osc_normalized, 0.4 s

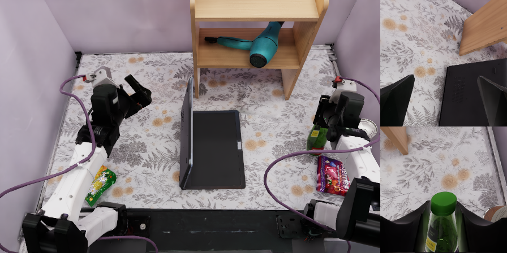R 345 -383 121, 81 -15 -56, -19 -98 0, 34. L 353 236 233, 91 -9 -41, 14 -85 51, 90. Camera -171 24 959, 49 5 -87, 1 -100 -5

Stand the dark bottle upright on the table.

[0.022, -0.018, -0.008, -0.059, -0.372, 0.000, 1.00, 0.000, 0.000, 0.000, 0.000, 0.000, 0.000, -1.00]
